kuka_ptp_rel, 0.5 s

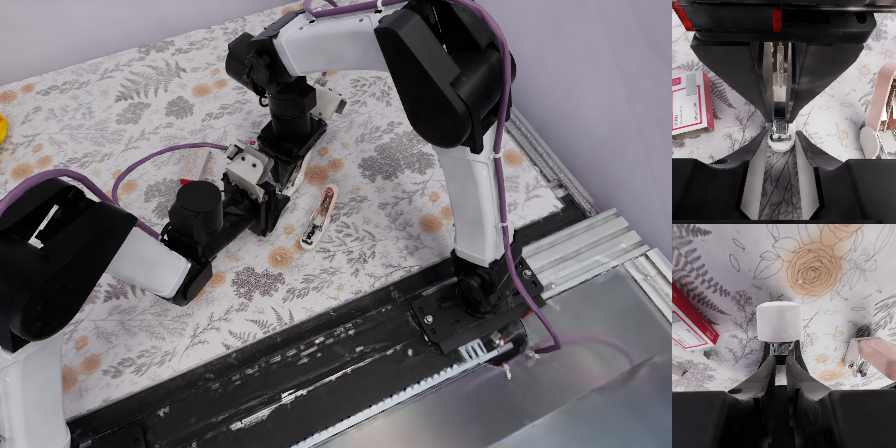R joints 26 114 82 -58 0 85, 315 -111 46, 2 -1 -100, -86 -51 -1, 12. L joints -50 125 45 65 9 0, 302 -92 18, 49 -83 -25, -86 -51 1, 27. Camera -124 -12 690, 43 -19 -88, -41 -91 0

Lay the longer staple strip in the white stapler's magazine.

R: PTP_REL {A1 0.05, A2 0.60, A3 -0.73, A4 1.25, A5 0.00, A6 0.02}
R: GRIP(4.7)
L: PTP_REL {A1 -0.06, A2 0.00, A3 0.00, A4 -0.02, A5 -0.16, A6 0.00}
L: GRIP(12.2)
